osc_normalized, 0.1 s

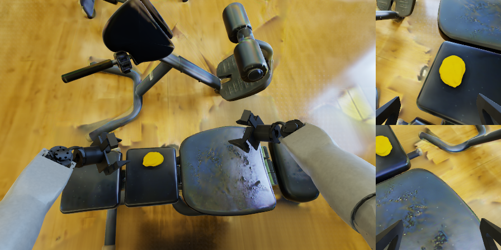R 699 -147 167, 34 66 -67, 90 -43 3, 84. L 626 263 155, 36 -65 -67, -90 -43 -7, 84. Base. Camera 378 58 860, 45 -4 -89, -1 -100 4

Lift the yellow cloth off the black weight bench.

[-0.006, 0.010, -0.041, 0.003, 0.013, 0.028, -0.88, 0.007, -0.014, -0.007, -0.020, -0.017, -0.038, -0.85, 0.000, 0.000, 0.000]
